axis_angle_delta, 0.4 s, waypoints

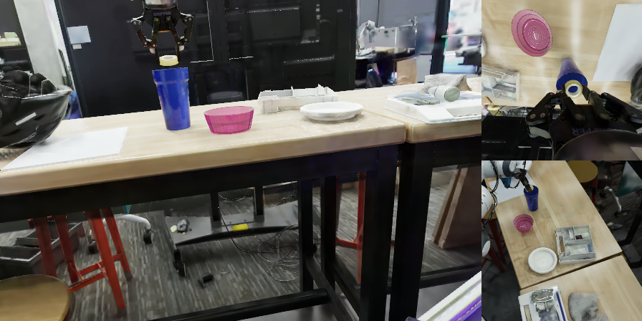R 708 297 177, 27 -10 -96, 31 95 -1, 45. Camera -78 578 173, 82 -48 -32, -53 -85 -8

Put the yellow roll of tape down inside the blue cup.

position: 1.3 -0.5 -4.7; rotation: 0.67 -0.56 0.50 0.7; gripper: 0.5
